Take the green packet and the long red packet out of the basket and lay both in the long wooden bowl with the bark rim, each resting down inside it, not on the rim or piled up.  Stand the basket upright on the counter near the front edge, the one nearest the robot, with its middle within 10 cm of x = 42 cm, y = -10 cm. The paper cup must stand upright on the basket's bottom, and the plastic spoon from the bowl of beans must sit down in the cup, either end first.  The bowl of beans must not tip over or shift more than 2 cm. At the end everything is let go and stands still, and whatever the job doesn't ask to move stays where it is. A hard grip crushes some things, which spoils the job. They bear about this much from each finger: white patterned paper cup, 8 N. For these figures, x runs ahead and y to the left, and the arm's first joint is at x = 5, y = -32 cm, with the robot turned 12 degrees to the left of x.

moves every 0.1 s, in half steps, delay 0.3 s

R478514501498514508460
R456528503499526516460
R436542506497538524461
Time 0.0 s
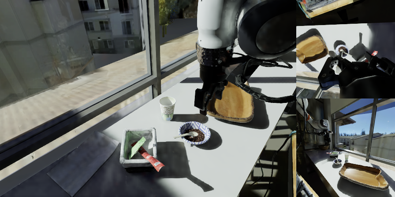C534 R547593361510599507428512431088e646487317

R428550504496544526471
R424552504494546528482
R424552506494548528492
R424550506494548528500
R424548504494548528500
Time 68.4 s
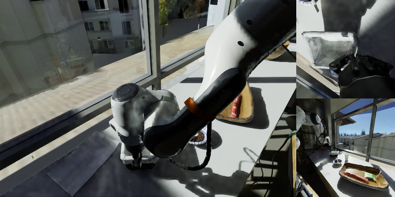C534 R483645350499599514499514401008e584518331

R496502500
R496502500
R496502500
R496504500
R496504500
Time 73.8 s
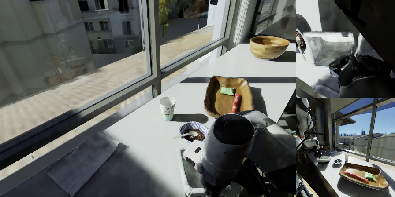C534 R538650321501599514500514401008e610496321

R504498500
R502498500
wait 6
R500496500500502500540
R500496500500500500540
R500496500500500500540
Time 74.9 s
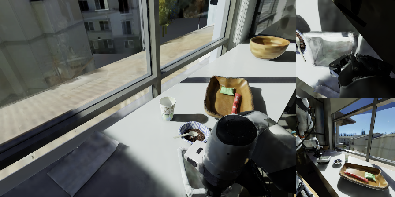C534 R539651320501599514500514401008e610496321

R502500500500500500540
R502502500500500500540
R502502500500500500540
R500502500500500500538
R500502500500500500528
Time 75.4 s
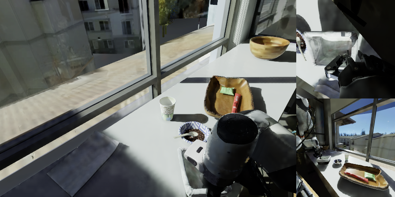C534 R539650320500599514499514401045e611496321

R500474496500500500518
R500446492500500500508
R498418494
R500402496
R493412520501492490500
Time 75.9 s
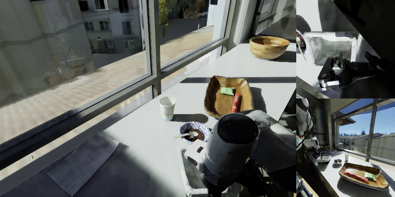C534 R539649320500599514499514401088e612495321

R487432545505484480500
R476462566506480474500
R465488578504478472500
R457508585504478470500
R453520587504478470500
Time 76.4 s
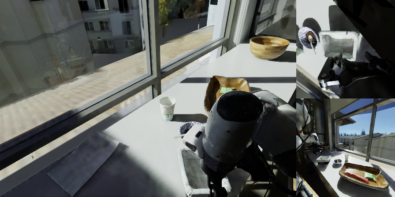C534 R537635324502598517502517402088e621491322

R451526587504476468500
R447526589506476468500
R445524591508476469500
R446522595508474469500
R446522595508474469500
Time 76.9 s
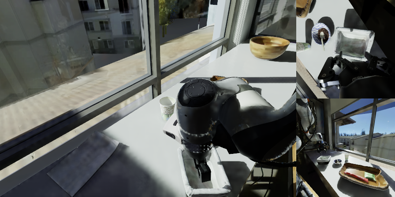C534 R532633339515596523516520403088e615494324

R446522597508474469500
R446522597508474469500
R446522595508476469500
R446522595508476469500
R446522595508476469500
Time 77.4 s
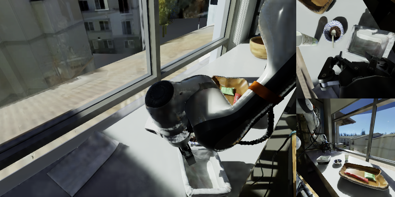C534 R526634355527591530531522408088e602501326

R446524595508476467500
R448524595508476467500
R446524597508476467500
R446524597506476470500
R446524597506476470500
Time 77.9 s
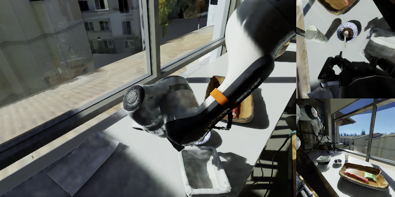C534 R519635370535585539545521413088e592509329

R448522595506476470500
R448522595508476467500
R448524595508476467500
R450530595508476467500
R454534595508476467500
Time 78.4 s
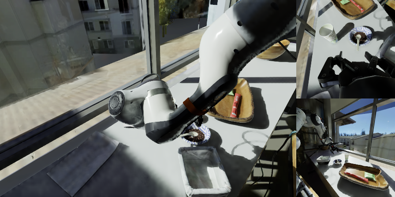C534 R512637387543576549558518421088e582521331

R465544594508476467500
R473552594506476468500
R487560583506480470500
R494560570504484474500
R499554556503488480500
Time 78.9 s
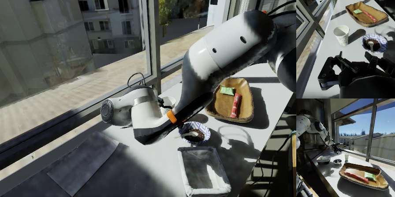C534 R506639405547564560572511432088e574537334

R496540538501490484500
R498534528499492488500
R499530524499492488500
R501530522499492488500
R503532522499492490500
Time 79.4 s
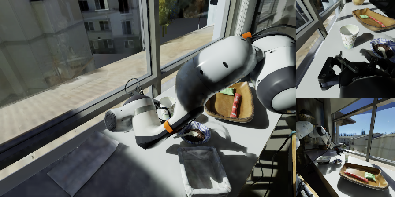C534 R506647416549557566577505437088e570548337

R501532520499492490500
R501532520498492492500
R499532520498492492500
R499534520498492492500
R495530518498492494500
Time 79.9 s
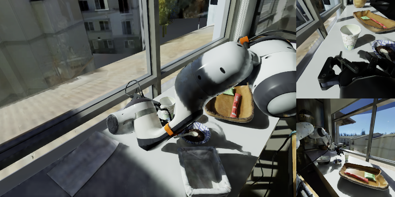C534 R508650419550554568579503439088e570551338

R493528514496492494500
R489524511496492496500
R489522511496494496500
R489522511496494496500
R491522511496494496500
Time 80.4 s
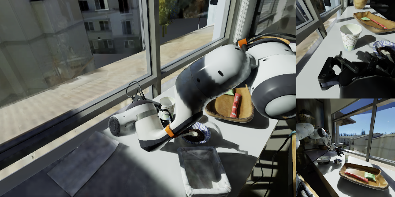C534 R509651420551552568579502439088e570552338

R492520508496494498500
R494516506
R496506502
hold
R498496498
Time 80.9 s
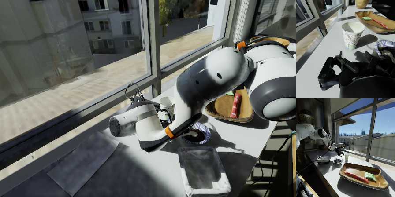C534 R508654421550553569581500441088e569554339

R500496498
hold
hold
hold
hold
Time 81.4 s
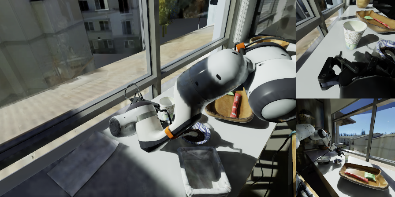C534 R507654422549553569581500442088e569555339

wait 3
R515498515
R528496530
R539496546
R547496553
R536494538
R534494530
R529494524
R527494520
R527494520
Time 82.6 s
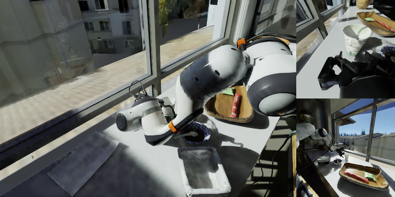C534 R513654430550552569581500442088e570553342

R525496519
R521496517
R519496515
R517496513
R517496513
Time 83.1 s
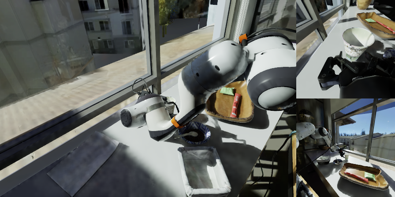C534 R517654435550553569581500442088e571550344

R515496511
R512496507
R510496503
R506496500
R506496498
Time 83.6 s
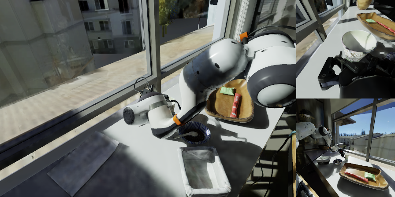C534 R519654437550553569581500442088e572550345

R506496498
R506496498
R504496498
R502496500
R502498500
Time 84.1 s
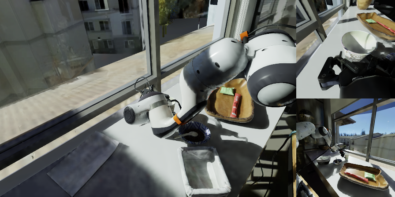C534 R519654438550553569581500442088e572549345

hold
hold
hold
hold
hold
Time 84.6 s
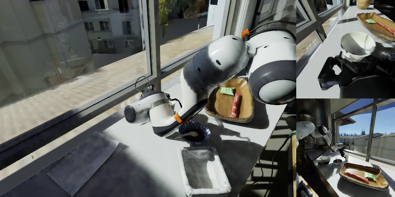C534 R520653438549553569581500442088e573548345

hold
hold
hold
R498502498502502500490
R498502498502502500490
R498502500502502500493
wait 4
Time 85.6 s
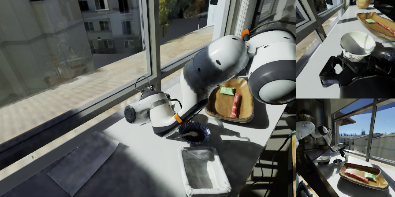C534 R520653437549553569581500442078e573548345

hold
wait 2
R502494498
R502486498
R504478496
R504474496
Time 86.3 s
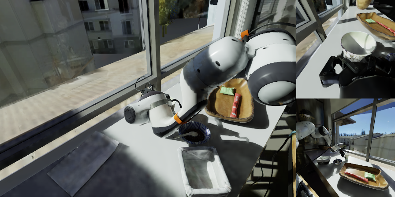C534 R520654438550553569581500441078e572548345

R506470494
R508466492
R510462491
R511462489
R515460487
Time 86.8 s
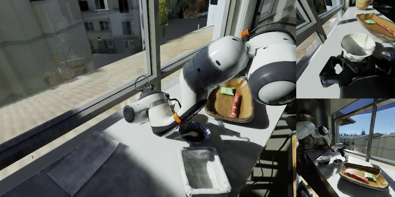C534 R519652438550552569581501441078e573548345

R517458485
R517440485
R515422485496496496500
R515404485496496496500
R517394485494496496500
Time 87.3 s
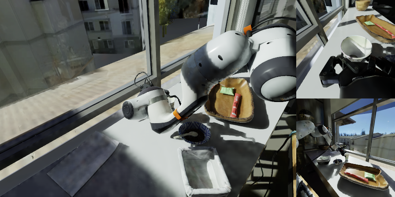C534 R519647438550552569580502440078e573545345

R519418485494496496500
R521448485494496494500
R523474485494496494500
R521490485496496492500
R519494487496496494500
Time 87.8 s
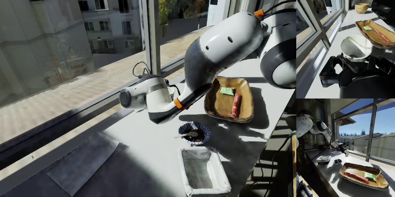C534 R518633438549553569580504440078e576537344

R517492487496496494500
R514490491496496496500
R510488495
R506492500
hold
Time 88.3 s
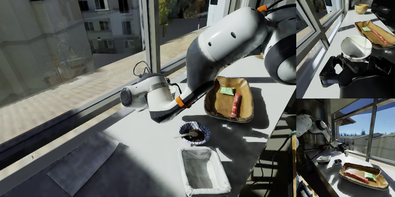C534 R520632437550553569580501441078e577534343

R498504502
R494508504
R494508502
R494506502
R494504502
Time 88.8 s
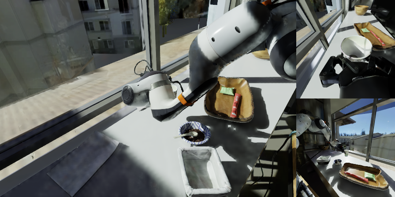C534 R522630436550553569581499441078e578532342

R496502502
R496502502
R498502502
R498502502
R501480486500508500500
R504456470500514500500
R509440449500522500500
R516428431500528500500
R521434415498530500500
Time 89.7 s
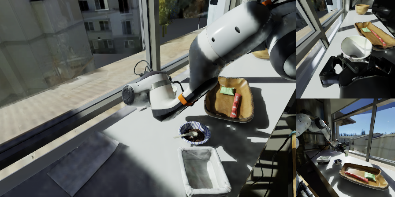C534 R521631436549553569581500442078e578532342

R525446406498532500500
R528464400498532500500
R530478398500534502500
R530488396500532502500
R530492394500532502500
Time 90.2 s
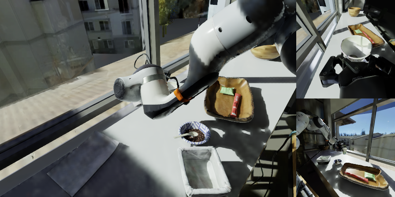C534 R522619426558552562573500432078e579528338

R530494392498532500500
R530494392498532500500
R530492392498532502500
R528490392500532502500
R530490392500530502500
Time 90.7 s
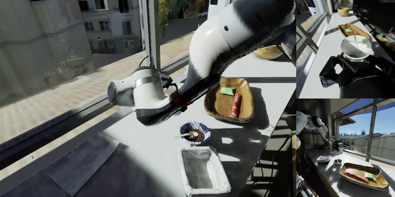C534 R526618409567552553562500422078e579527333

R530488390500530500500
R530490390500530500500
R532490390500532500500
R532488390500532500500
R532488390498532500500
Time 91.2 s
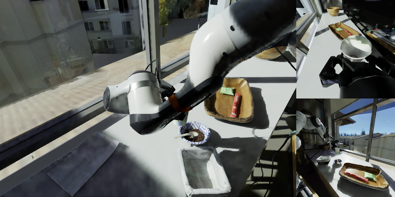C534 R530619392573553543550500414078e579526330

R532486390498530500500
R532486390500530500500
R533484388500530498500
R535484388500530498500
R535484388500530498500
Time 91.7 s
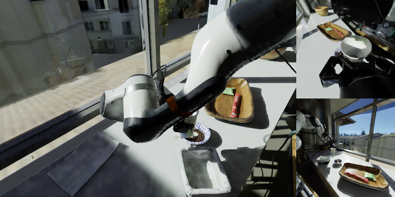C534 R533619375579553531537500407078e579525327

R536484390500530498500
R538488390500530496500
R538492392500532496500
R534508402500528496500
R533522414500524496500
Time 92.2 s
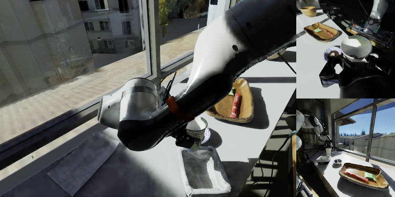C534 R536620358582554519523501403078e579524324

R528536434500518496500
R521552451500512498500
R512564465500510498500
R508572473500508498500
R507568478500508498500
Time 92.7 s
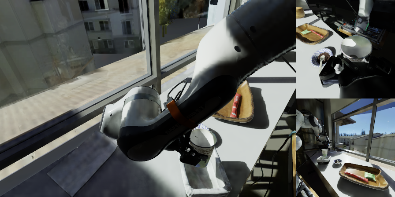C534 R540624344584553509511500401078e579524323

R503562480500506498500
R501552480500506500500
R499542480500508500500
R499534480500508500500
R497522478500508500500
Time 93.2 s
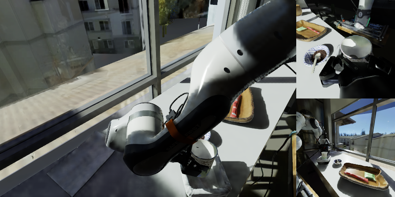C534 R542636343585553509511500401078e577528322

R497518478498508500500
R495518478498508500500
R495520480498508500500
R495522480498508500500
R495524480498508500500
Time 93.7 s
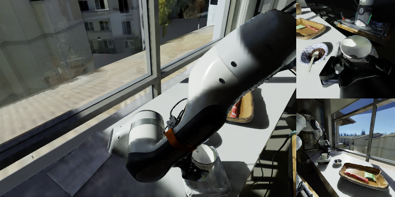C534 R542641343585553510511501401078e575531322

R495518480498508500500
R495512480498508500500
R493508480498508500500
R493504480498508500500
R493504480498508500500
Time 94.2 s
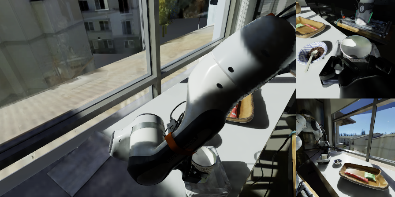C534 R543644343584553510511501401078e575533322

R495504480498508500500
R497502484500508500500
R499500490
R502498494
R502496498
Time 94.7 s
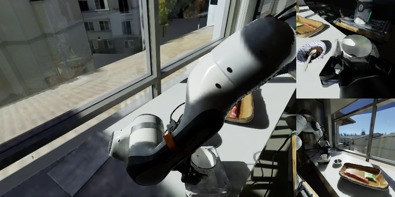C534 R542645342584553508509500400078e574533322

R502496498
R502496498
R504496500
R502496500
hold
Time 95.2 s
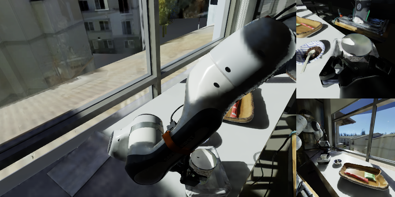C534 R541646341584554506507500400078e574534323

hold
hold
hold
hold
R500500500500500500510
